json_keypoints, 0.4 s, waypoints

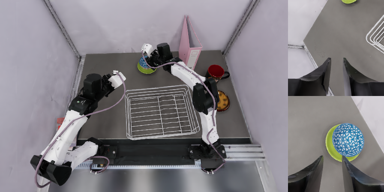R 520 11 184, 56 67 -49, 83 -50 26, 36. L 302 214 284, 82 -33 -46, -56 -61 -56, 24. Camera -154 16 964, 48 3 -88, 0 -100 -3
{"right": {"points": [453.4, -68.8, 243.0, 497.1, 25.2, 176.5, 543.3, -2.7, 190.9]}, "left": {"points": [203.7, 254.2, 339.5, 290.1, 200.9, 271.9, 314.6, 227.4, 296.5]}}

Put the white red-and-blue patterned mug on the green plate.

{"done": true}
